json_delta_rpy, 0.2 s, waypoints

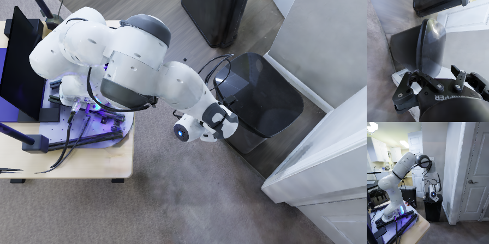R 526 -52 -31, 59 51 -63, 46 43 77, 88. Camera 336 -501 1206, 0 30 -96, 100 -1 0

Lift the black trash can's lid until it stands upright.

{"arm": {"position": {"x": -9.7, "y": -8.0, "z": -33.0}, "rotation": {"roll": 0.0, "pitch": 1.3, "yaw": -5.1}}}
